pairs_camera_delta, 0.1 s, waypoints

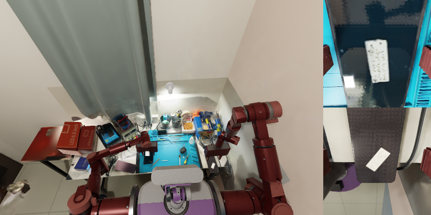R 396 391 1107, 4 74 67, 100 -9 4, 87. L -108 383 1198, 3 68 73, -100 2 3, 85. Camera 1159, -3 -68 -74

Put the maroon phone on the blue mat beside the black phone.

R: position x=+0 y=-2 z=+2 rotation rx=+0.1 ry=-0.1 rz=+0.0 grip=-2 | L: position x=-5 y=-8 z=-16 rotation rx=+0.4 ry=+0.2 rz=-0.1 grip=-1
